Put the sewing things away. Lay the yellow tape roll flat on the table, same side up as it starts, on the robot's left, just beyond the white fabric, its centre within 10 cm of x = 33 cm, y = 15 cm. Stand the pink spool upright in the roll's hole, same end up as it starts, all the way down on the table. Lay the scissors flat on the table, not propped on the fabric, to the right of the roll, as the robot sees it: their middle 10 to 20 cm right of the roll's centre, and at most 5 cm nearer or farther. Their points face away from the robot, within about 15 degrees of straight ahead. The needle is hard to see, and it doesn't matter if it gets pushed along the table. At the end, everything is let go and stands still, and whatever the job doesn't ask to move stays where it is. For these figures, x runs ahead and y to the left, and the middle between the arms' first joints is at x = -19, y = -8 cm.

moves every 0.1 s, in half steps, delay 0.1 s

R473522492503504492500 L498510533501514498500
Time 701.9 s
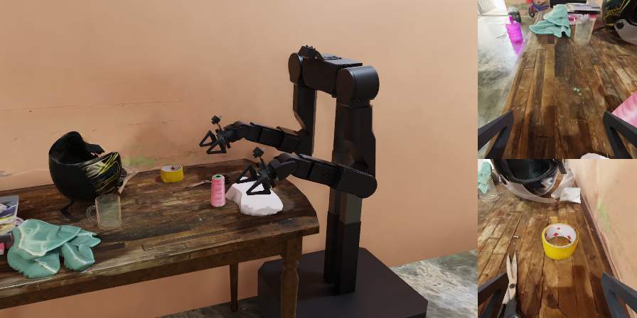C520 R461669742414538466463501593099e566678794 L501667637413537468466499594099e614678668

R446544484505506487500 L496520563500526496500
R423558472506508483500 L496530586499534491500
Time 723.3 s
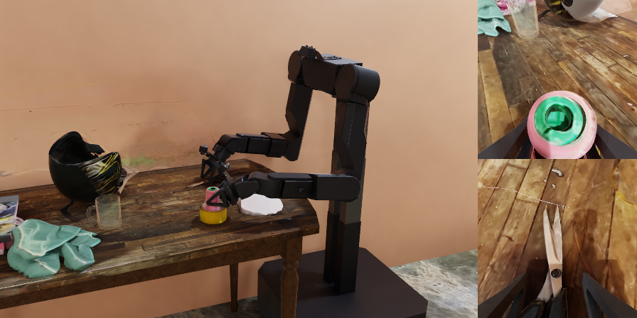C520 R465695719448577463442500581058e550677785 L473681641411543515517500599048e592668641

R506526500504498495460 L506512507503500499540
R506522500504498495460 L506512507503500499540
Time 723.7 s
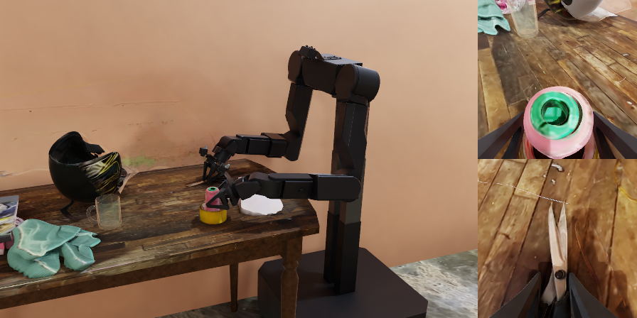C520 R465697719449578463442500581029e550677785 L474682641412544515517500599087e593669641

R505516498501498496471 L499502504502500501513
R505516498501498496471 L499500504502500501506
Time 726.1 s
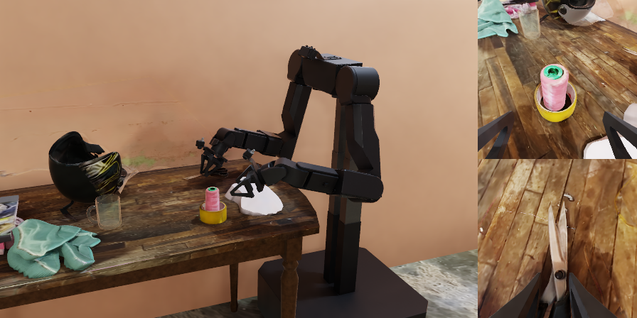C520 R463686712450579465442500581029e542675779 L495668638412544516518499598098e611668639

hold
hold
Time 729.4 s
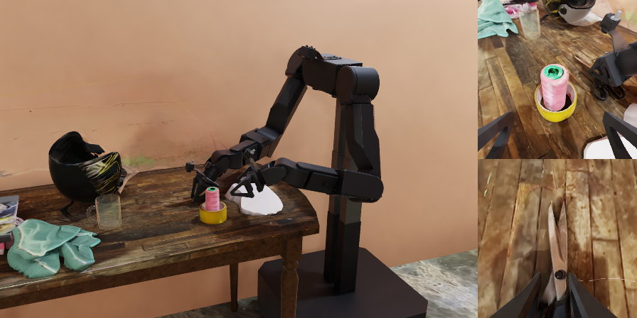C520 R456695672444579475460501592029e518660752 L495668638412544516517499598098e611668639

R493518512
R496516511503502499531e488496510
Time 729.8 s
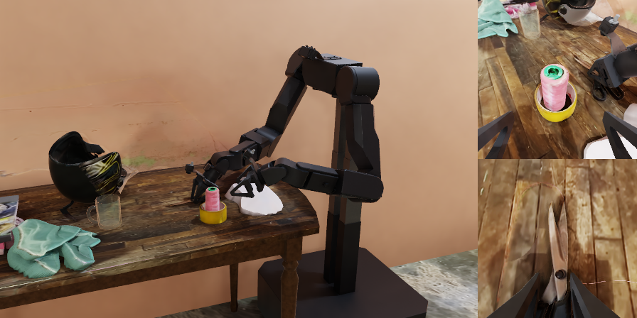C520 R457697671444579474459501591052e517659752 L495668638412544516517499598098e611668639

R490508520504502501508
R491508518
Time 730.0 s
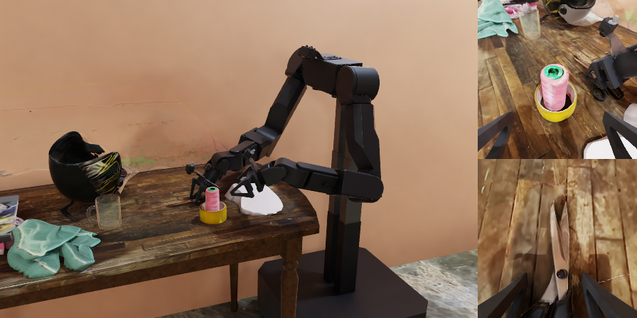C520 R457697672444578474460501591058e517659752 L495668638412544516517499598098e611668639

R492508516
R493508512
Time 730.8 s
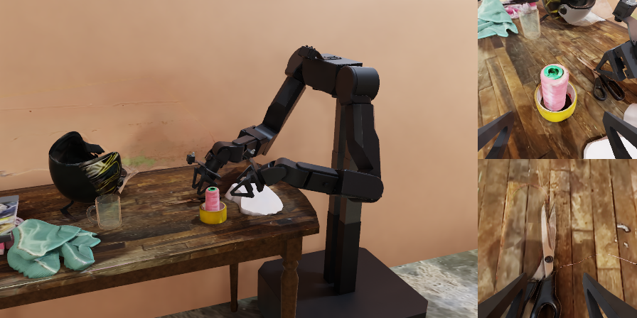C520 R460684678445581478461499592059e513657757 L495668638412544516517499598098e611668639

R521452491493496506500e484490509
R507470488495494507500
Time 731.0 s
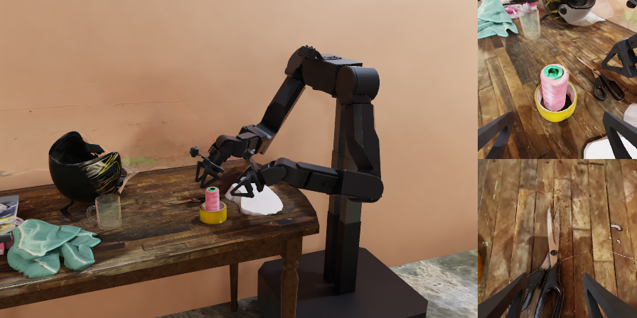C520 R462681678444580478462498592059e512657758 L495668638412544516517499598098e611668639

R507482486495496502500
R509484486
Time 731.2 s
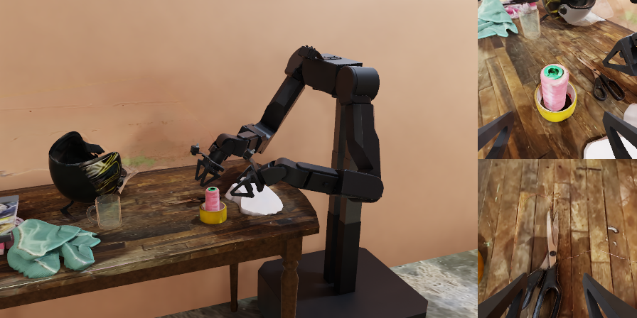C520 R462680678444580478461498592059e511656758 L495668638412544516517499598098e611668639

R507484486
R506488489
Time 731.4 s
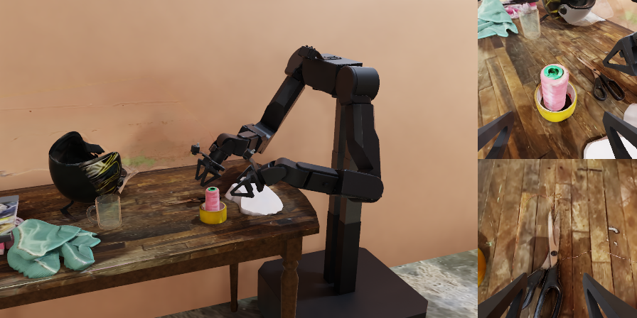C520 R462679678444579477461499592059e511656758 L495668638412544516517499598098e611668639

R505492493
R502494494
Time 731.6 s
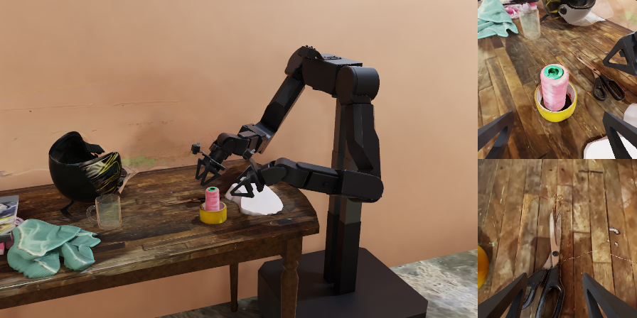C520 R462679677443579476460499592059e511656758 L495668638412544516517499598098e611668639

R502496494
hold
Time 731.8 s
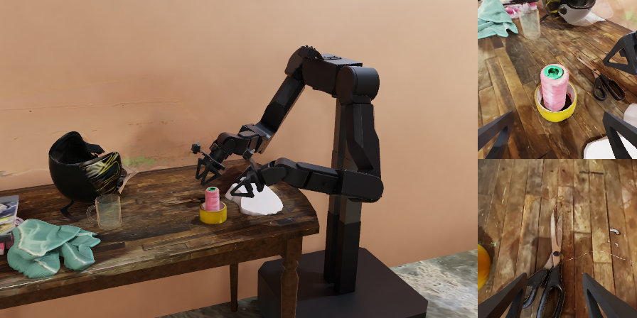C520 R462679677443579476460499592059e511656758 L495668638412544516517499598098e611668639

hold
hold
hold
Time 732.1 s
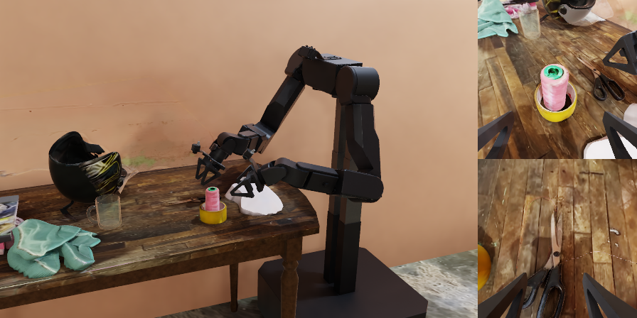C520 R462679677443579476460499592059e511656758 L495668638412544516517499598098e611668639

hold
hold
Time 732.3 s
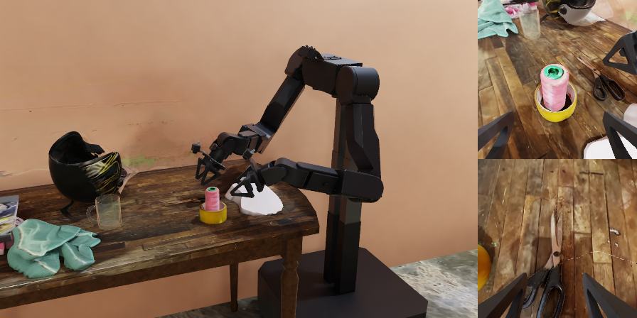C520 R462679677443579476460499592059e511656758 L495668638412544516517499598098e611668639

hold
hold
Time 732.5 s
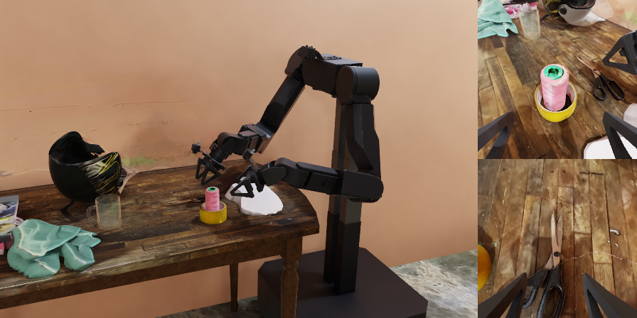C520 R462679677443579476460500592059e511656758 L495668638412544516517499598098e611668639

hold
hold
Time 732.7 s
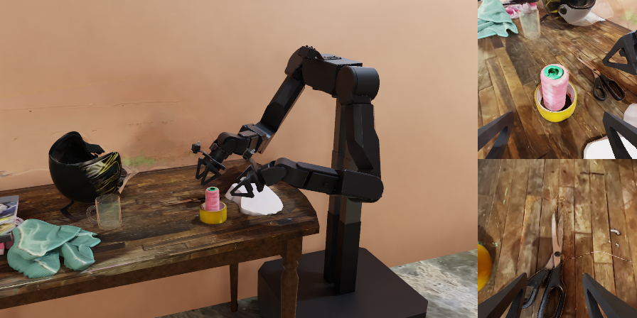C520 R462678677443579476460500592059e511656758 L495668638412544516517499598098e611668639

hold
hold
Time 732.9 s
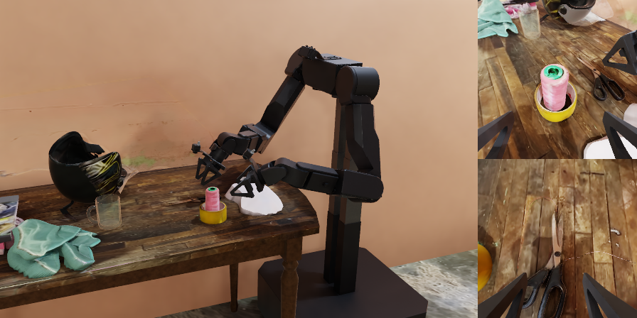C520 R462678677443579476460500592059e511656758 L495668638412544516517499598098e611668639

hold
hold
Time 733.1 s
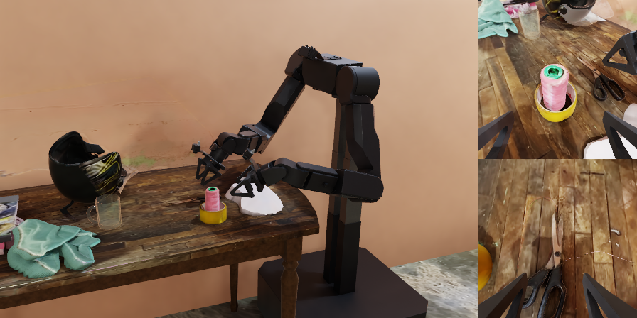C520 R462678677443579476460500592059e511656758 L495668638412544516517499598098e611668639

hold
hold
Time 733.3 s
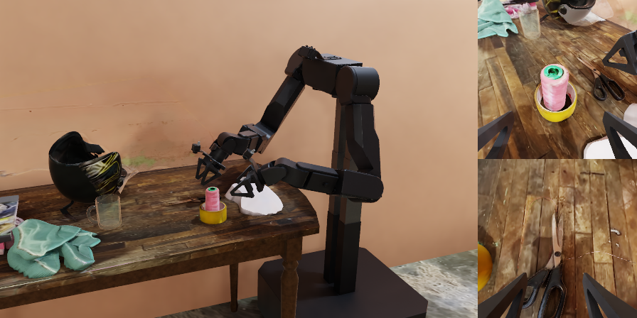C520 R462678677443579476460500592059e511656758 L495668638412544516517499598098e611668639

hold
hold
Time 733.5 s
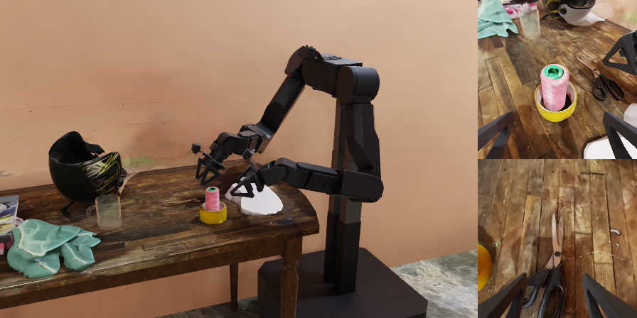C520 R462678677443579476460500592059e511656758 L495668638412544516517499598098e611668639

hold
hold
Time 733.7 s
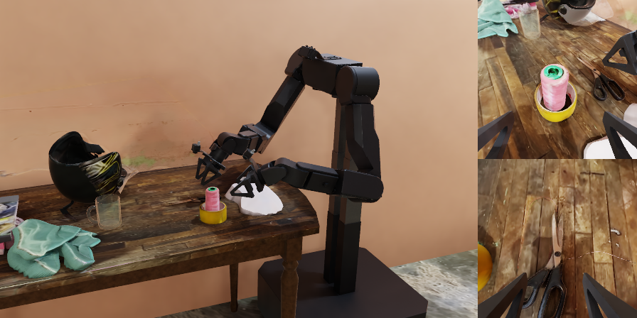C520 R462678677443579476460500592059e511656758 L495668638412544516517499598098e611668639

done
